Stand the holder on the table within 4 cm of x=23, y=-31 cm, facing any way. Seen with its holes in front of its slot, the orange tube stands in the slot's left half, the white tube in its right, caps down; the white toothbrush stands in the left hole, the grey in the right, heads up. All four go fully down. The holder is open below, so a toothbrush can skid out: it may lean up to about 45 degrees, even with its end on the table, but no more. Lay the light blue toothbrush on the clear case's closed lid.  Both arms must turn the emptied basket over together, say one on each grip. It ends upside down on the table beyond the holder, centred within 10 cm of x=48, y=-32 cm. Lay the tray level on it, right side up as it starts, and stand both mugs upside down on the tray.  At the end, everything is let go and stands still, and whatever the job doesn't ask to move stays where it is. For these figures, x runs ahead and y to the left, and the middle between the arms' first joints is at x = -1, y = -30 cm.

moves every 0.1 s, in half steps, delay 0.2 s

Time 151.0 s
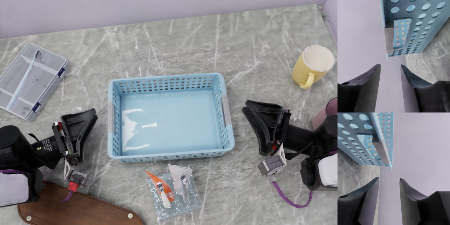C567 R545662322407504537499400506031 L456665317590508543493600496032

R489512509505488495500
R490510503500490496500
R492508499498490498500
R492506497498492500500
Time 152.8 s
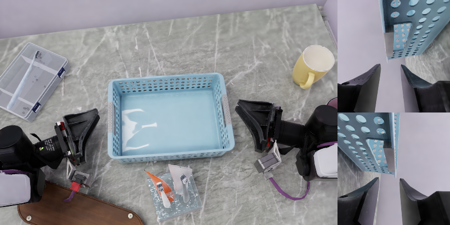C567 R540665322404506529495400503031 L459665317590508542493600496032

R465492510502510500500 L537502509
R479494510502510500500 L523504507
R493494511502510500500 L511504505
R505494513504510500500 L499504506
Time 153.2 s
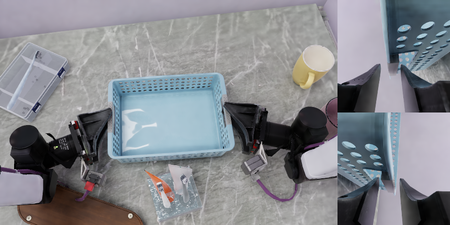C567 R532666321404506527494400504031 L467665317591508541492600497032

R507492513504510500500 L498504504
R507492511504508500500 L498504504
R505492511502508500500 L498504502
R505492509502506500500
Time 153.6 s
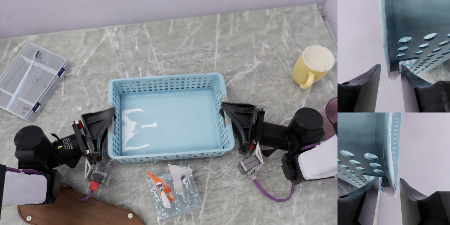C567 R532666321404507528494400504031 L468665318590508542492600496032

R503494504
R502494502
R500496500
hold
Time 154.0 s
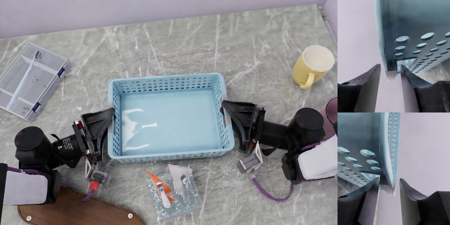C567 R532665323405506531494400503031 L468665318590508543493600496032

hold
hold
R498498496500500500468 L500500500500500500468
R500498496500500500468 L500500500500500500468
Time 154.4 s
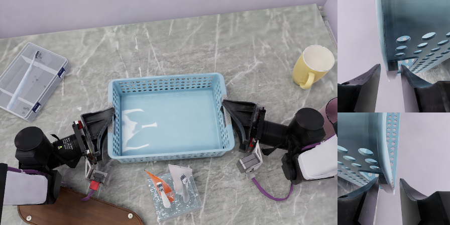C567 R532665323405506531494400503031 L468665318590508543493600496032

R500498498500500500480 L500502500500500500479
R500506496 L500506500
R500506496 L500506500
R500506498 L500506500
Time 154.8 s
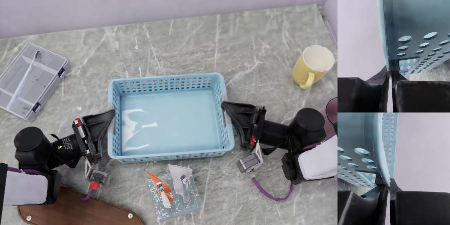C567 R532664323405505531495400502004 L468664318590507543493600497004

R500492498 L500492500
R500478498 L500478500
R500466498 L500466500
R500456500 L500454500
R500462504 L500458500
R499470506 L500462502
R499480506506500501496 L500474502
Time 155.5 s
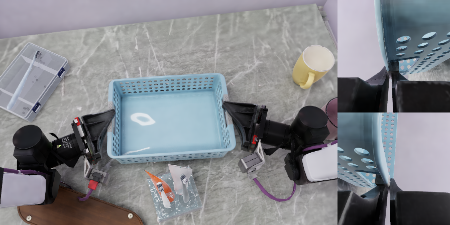C567 R532661322405508532494400506004 L468663318590508542494600494004

R499484506508500501496 L498478502
R499482506510500501496 L498474502508500501496
R499480506510500501497 L498472502508500501496
R499480506510500501496 L500472502510500501496
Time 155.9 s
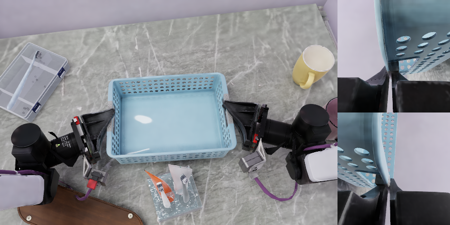C567 R532661322405508531494400508004 L468662318590509542494599492004

R499480506512500501496 L500474502510500501496
R499482506510500501497 L500478504510500501496
R499488506508500501496 L500486502508500501496
R500494504 L500492502
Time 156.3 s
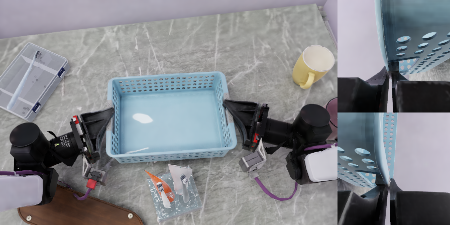C567 R532659322405507532494400506004 L468660318590509542493600493004

R500496504 L500494502
R500496504 L500496502
R500498504 L502496502
hold
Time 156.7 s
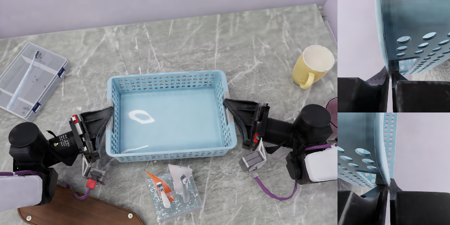C567 R532659322405506532495400504004 L468659318590508542493600495004

hold
hold
hold
hold
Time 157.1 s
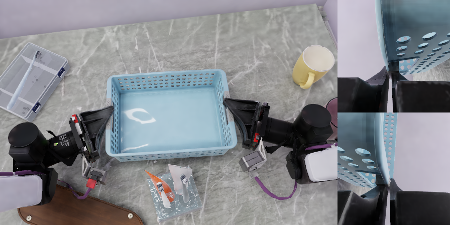C567 R532658322405506532495400503004 L468659318590508543493600496004

hold
hold
R498488520484498502496 L498486518483500494496
R493474537467498504496 L494472536469500490496
R493462539453498506497 L494458536453500486496
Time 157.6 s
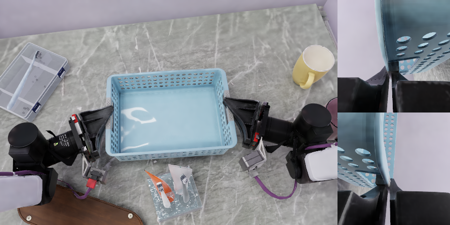C567 R532658323405506532495400503004 L468658318590508543493600496004

R497456526441496507497 L497452524446500483496
R499470508433496506497 L499466508436500480496
R500486500425496507497 L502484500430500479496
R500500496421496507497 L502498500426502479497
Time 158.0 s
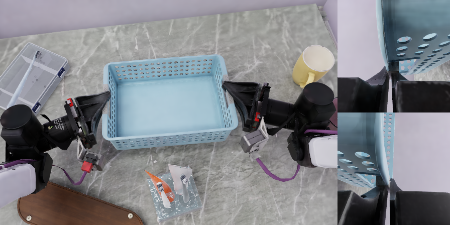C567 R531650330405507531498401514004 L467650324589509544497599485004

R501504494421496507497 L502502498424500479497
R501498494423496507497 L500500496426500477497
R501494492422496509497 L501496494426500477497
R501496490422496509497 L501494494426498475497
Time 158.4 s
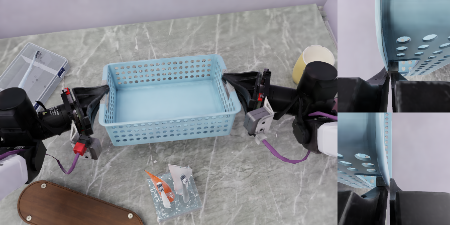C567 R531647334405513529500408539004 L467647327589514543505592461004

R502498486422498509497 L503492494426498475497
R500502484422496509496 L501496492426498475497
R498508482420496509496 L501500492426496475497
R498516484420496509496 L501506492424496475496
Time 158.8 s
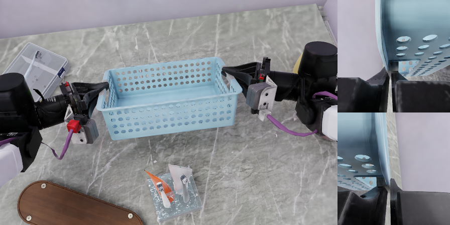C567 R530645338405518526502421562004 L466646329589518541512578439004

R498528482418498508496 L499516492422494475496
R499540476414498508496 L499526490421494474496
R501546472414500508496 L502538486420494476496
R502548470415502506496 L504548482420492476496
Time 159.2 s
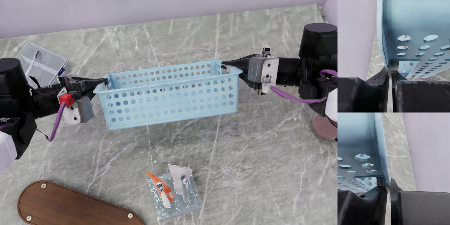C567 R530643340405522523504438578005 L466643330589521540520561423005

R502546468415502506495 L504548480420492476496
R502542468417504506495 L504548480420490476495
R504540470417506506495 L504544484422490477495
R504532468417506506495 L504536482422488477495
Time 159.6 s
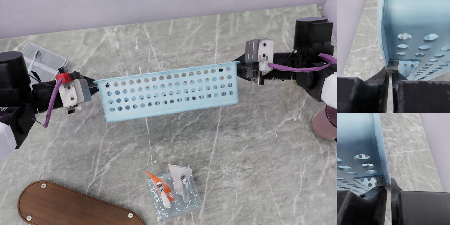C567 R530647341406528518506462592005 L466647330589526538527538411005

R504522468419508506495 L504530482422488477495
R504518468419508504495 L502524482422486477495
R504516468419508504494 L502522484422486477495
R504518470417510502494 L502526482422484478495
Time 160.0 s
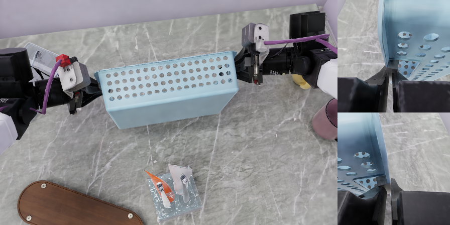C567 R530651342406532514510487599006 L466650330589529535533512407006

R502524466417510502494 L500532482420482478495
R503528462415512500494 L500536480420482478495
R502528464415512500494 L500536482420482478494
R502528466417514500494 L500538484420480478494
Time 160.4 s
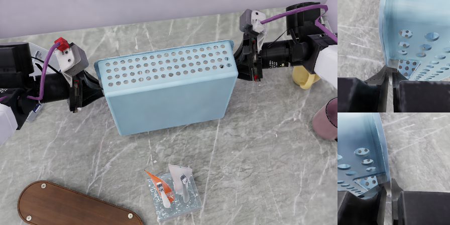C567 R530653343407536510515512598007 L466651329588532534539487409006

R502528466417514500493 L500540484422480480494
R502530464418516498493 L500542484422478480494
R502530468420516498493 L500542484422478480494
R502532468420518498493 L500544486424476483494
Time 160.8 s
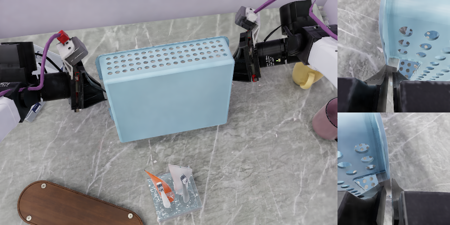C567 R530657343408540505521537591007 L466655329588536531544462419007

R500532468420518496493 L500546486424476483494
R500534470420518496493 L500548486424476483493
R500534470420520496492 L499548488426474483493
R500536468420520496492 L499550490426474483493
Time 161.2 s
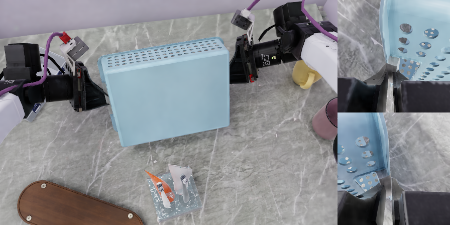C567 R531663343410544502529557577008 L466661328587539529548440436007

R500536466420520494492 L499552490427472485493
R500536470420522494492 L499552492427472485493
R500536470420522494492 L499554492429472485493
R498538468420524494492 L499556494429470485493
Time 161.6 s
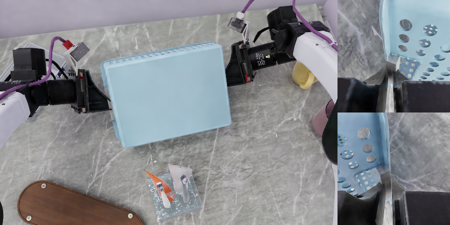C567 R531670343412547498537572559009 L467667326586543527551424458008

R498538468422524495492 L498556496431470486493
R498524466434520498491 L496542498445476489493
R498516469438518499491 L498538498451478490492
R495510473444518499491 L498532500457480491492
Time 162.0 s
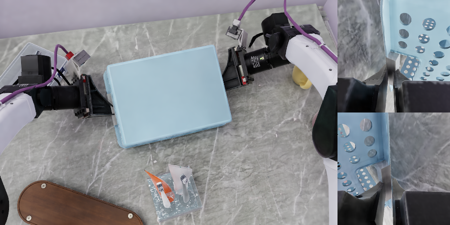C567 R532678343414551494546581537009 L467675325585546525551415484008

R495508475446516499491 L498532500457480491492
R497508471448516500491 L498532500461482491492
R495508471453512502491 L498534502469486492492
R495506471459510503491 L498532502475488493492
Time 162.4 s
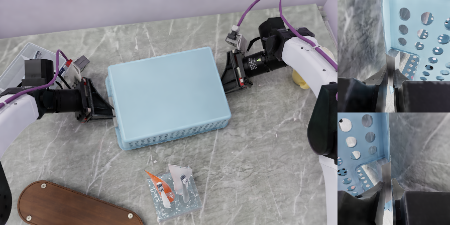C567 R532682343415553493550583524009 L467678325584548524549413500008

R495504473465508504491 L498530504481492494492
R495506473469508504491 L498530504485492494492
R495504471469506504491 L498528504486494496492
R495504471471506507491 L498526502488494497492
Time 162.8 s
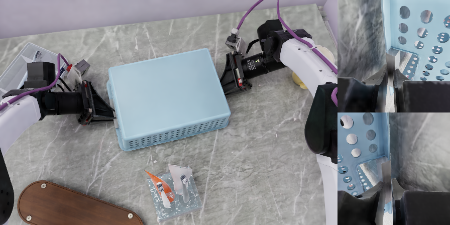C567 R532684343416553492552584517009 L467681325584548523548413507009

R495504471471504507491 L498522502488494497492
R495504471473504507491 L498522502488496497492
R495504471473504507491 L498522502488496497492
R496504469473504507491 L498522500488496497492
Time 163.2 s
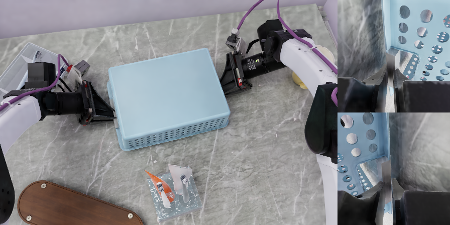C567 R532684343416554492552584516009 L467681325584548524548413508009

R496504469473504507491 L498520500488496497492
R495504473477502505491 L498512498492496499492
R495504473481500504492 L498506500
R495502475486500502492
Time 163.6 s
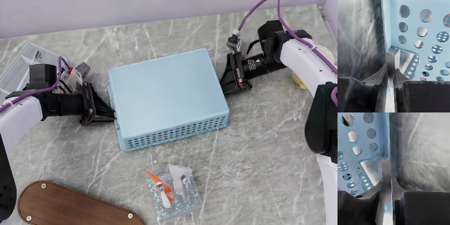C567 R532684343415552492551585512009 L467684325585548523546412512009

R494502479490498501492
R494502481492498499492
R495502487
R495502491
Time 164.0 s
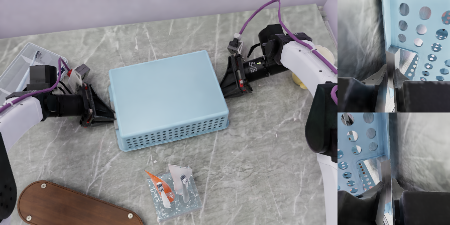C567 R532684341413549490549587506008 L466684325585548523546412515009

R495502491
R495500491
R495500493500496496514 L500500502504502500514
R495502493500496496508 L500500502504502500508
R495502493502496496507 L500500502504502500507
R500508504509496493500 L498506500
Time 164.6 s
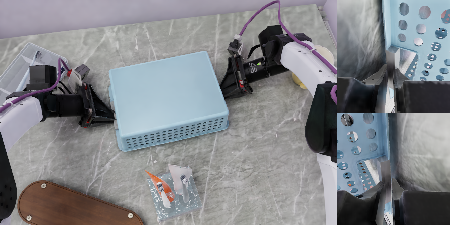C567 R532684340413548488548588503013 L467683325585547523545412515013

R503508512513498495500 L498506498
R504506515513498495500 L500506498
R504506515513498495500 L500504498
R514506516513498493500 L490504497501502506500
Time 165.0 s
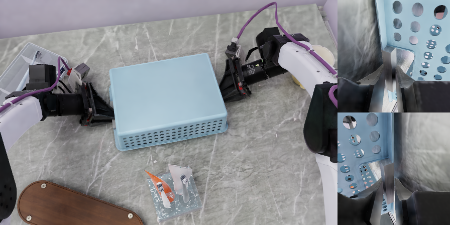C567 R531684338413548486548588500016 L467683325585547523545412515016

R522506517513498490500 L481504494499500508500
R534504518513498479500 L471502492496500518500
R544504521514500471500 L461502489491498525500
R550490522512502467500 L455488487488498531500
R554478523512504465500 L454474484486498533500
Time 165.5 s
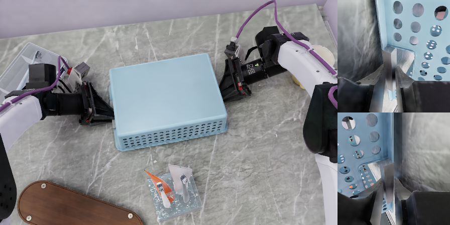C567 R531684338415551485551586503015 L466683325584549522547413513015

R551448524512504467500 L456446481486496529500
R549422524514504471500 L462418479489496521500
R558396521519506474500 L465398457493492509500
R561374511523506479500 L469380442496486498500
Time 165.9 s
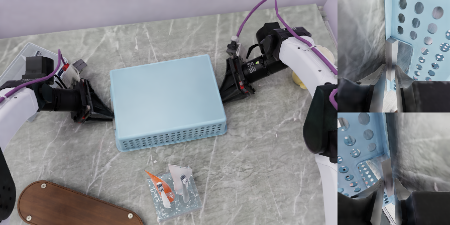C567 R534684337422560484560580504015 L462683325576562521560422515015

R574372503529508479500 L469386422501482490500
R581380498535508480500 L469406406500478486500
R592400491533510478500 L471428408500474482500
R576432503528510483500 L483450438500480482500
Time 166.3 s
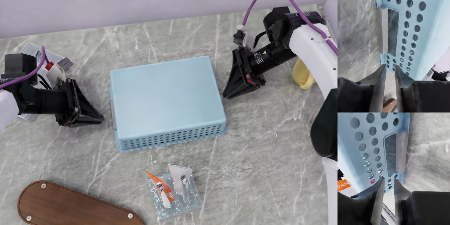C567 R539673337430570487569571510015 L456671318571566525564425517015

R575444509530510484500 L485450442502480480500
R573446509532508482500 L485446440505480478500
R584440502535508478500 L482442417503476474500
R569436508534508484500 L488440436505480474500
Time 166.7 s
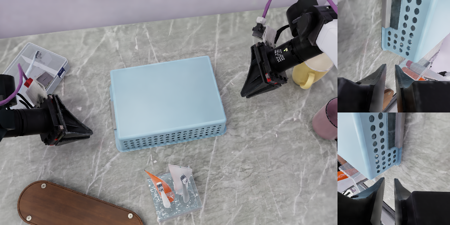C567 R548664333436577494576564514015 L452667307569565533561424522015

R575432513538508482500 L489438438507482475500
R577438509540510483500 L494446435507482473500
R584444502539510479500 L491454410504480470500
R574450507534510482500 L495456427503484472500
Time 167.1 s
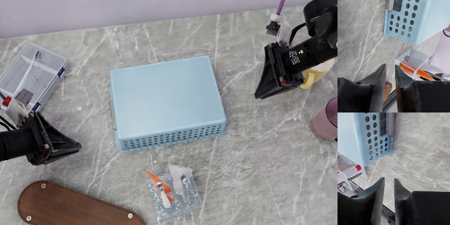C567 R555659330443582502581555520015 L447663297566562542557422525015

R575448515538508482521 L494456431507484473518
R577456513539508480521 L494464429508484471518
R584462502539508479515 L491474406506480468513
R574462507534510482500 L497472425504486470500
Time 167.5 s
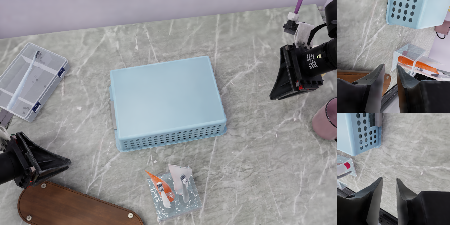C567 R563655327451586511585546524028 L443660287563558551552419528026

R575460511539508480500 L501474428507488473500
R577464513541508479500 L503482422508490471500
R586472506541508477500 L500494399506486468500
R575470511537510480500 L506488416504490470500
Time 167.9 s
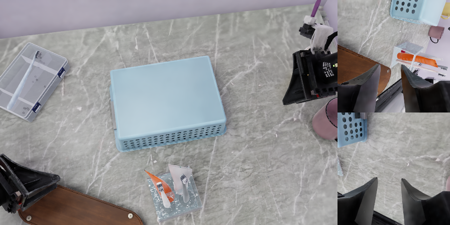C567 R571653324458589519589536527036 L438659277559553560545416531033

R577468515539510479500 L510486417508492471500
R577470515541508479500 L515488413508492469500
R586476508541508477500 L510496398508486465500
R575472513537508480500 L520488418508492467500
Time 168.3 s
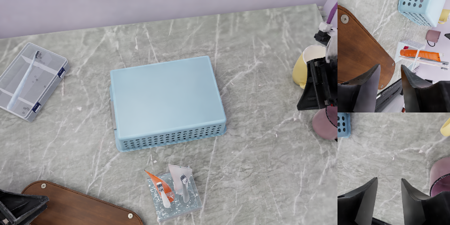C567 R579653320466590528592525529036 L433661267554551567539414533033

R587470515541510475500 L526488421512492467500
R593470511546510471500 L527490423516492466500
R590474507544510473500 L522488432516486468500
R573466517537508480500 L532494453516490470500
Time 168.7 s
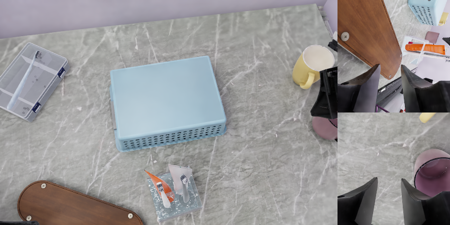C567 R587653317474589537594514531036 L428665254551548571534413535033

R550462532532506486500 L539500477515498480500
R534470534525506491500 L537508492512498481500
R527474527519506494500 L530512502508496481500
R525476523517508496500 L523512509506494485500
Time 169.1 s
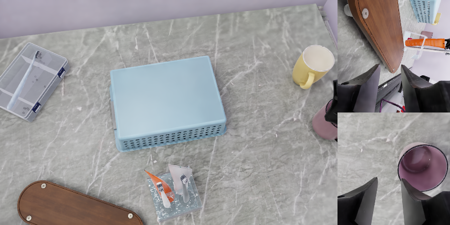C567 R594653315481587546595504531036 L429669247552542575526409532033

R526474521517508496500 L515502510506492487500
R522476521517506496500 L515496512506490487500
R516480514512506497500 L517492512504490482500
R511486509508504499500 L521494511505490478500
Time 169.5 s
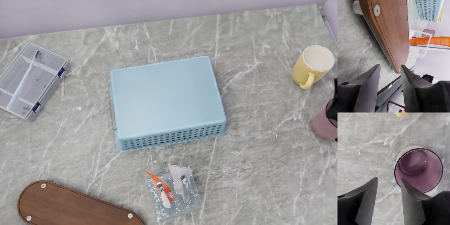C567 R595652317482585549595502531036 L430674246552541575528409531033

R504496502 L523492513503490476500
L523492513503490474500
R498504498 L522488515503490476500
R497504496 L521482513505490476500
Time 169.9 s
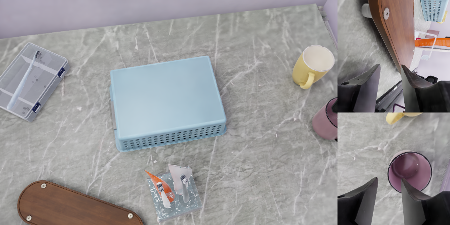C567 R597649319485583554596499529036 L430677247552542575529409531033

R498504496 L521476513505488476500
R498504498 L519470510505488474500
R498504498 L521468511505488474500
R498504498 L521468511505488474500
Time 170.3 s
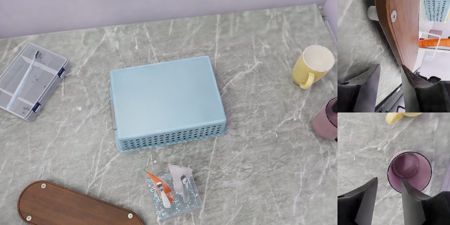C567 R597649319485583554596499529036 L430679247551543574531410531033

R498504498 L521468511505488474500
R498504498 L519468510505490476500
R498504498 L513472510504490480500
R498504498 L509476507504494484500
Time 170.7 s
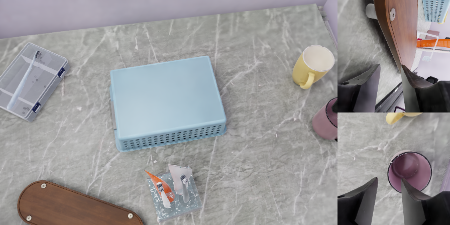C567 R597649319485583554596499529036 L432678247552540576526409531033

R498504498 L505484505503496490500
R498504498 L504492502
R498504498
R498504498
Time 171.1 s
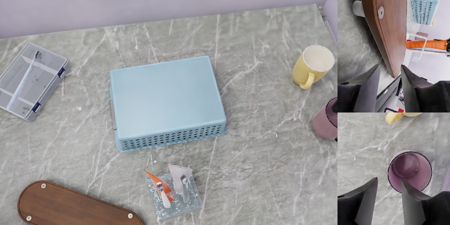C567 R597649319485583554596499529036 L433675248552535578519406530033

R498504498
R498504498 L500504498
R498504498 L500504498
L500504498
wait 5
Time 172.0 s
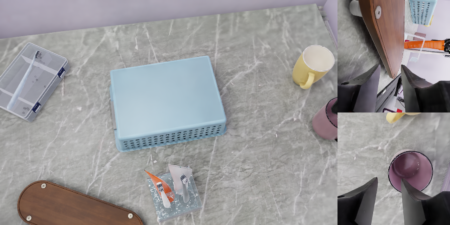C567 R597649319484583554596500529036 L433675248552535578518406530033

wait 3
L505514509
L512526518
L517528528
L509522541
L499512554505492505500
L495504562509490505500
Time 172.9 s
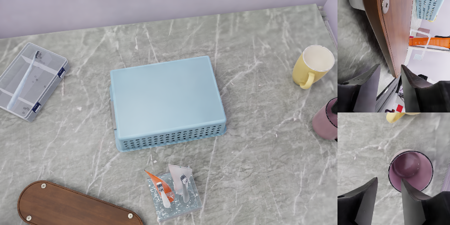C567 R597650319484583553596500529036 L438679249556537574518407532033

L483496554512488503500
L475492543510488501500
L470492533510488503500
L475492523510492503500
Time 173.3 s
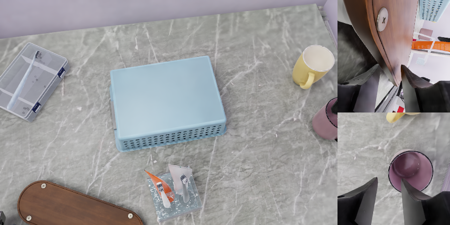C567 R597650319484583553596500529036 L442681253556538574519408533033

L484492516508496503500
L489492511506498501500
L493484511510498497489
L497476510515498494489
